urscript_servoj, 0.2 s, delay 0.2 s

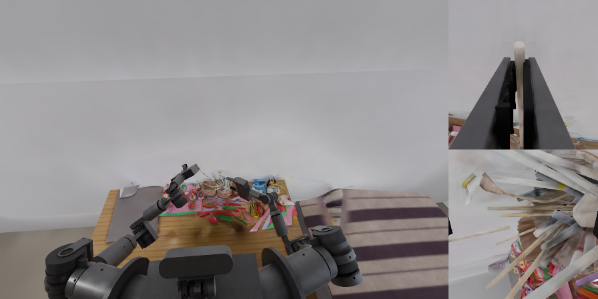R joints 112 -77 -91 -88 41 53 54, 575 -141 152, 65 66 -37, -25 -27 -93, 90. L joints 42 89 -41 -89 7 83 -84, 632 102 294, 81 -30 -49, 5 -81 58, 4. Camera -100 -58 1285, 66 -4 -75, -7 -100 0
servoj([1.9601, -1.3492, -1.5857, -1.5338, 0.7242, 0.9279, 0.9385]) # right
rq_move(16) # right
servoj([0.7278, 1.5578, -0.7135, -1.5593, 0.1303, 1.4452, -1.4642]) # left
rq_move(243) # left

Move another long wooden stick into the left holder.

rq_move(15) # right
servoj([0.8998, 1.5462, -0.6838, -1.5326, 0.3336, 1.3691, -1.6649]) # left
rq_move(251) # left
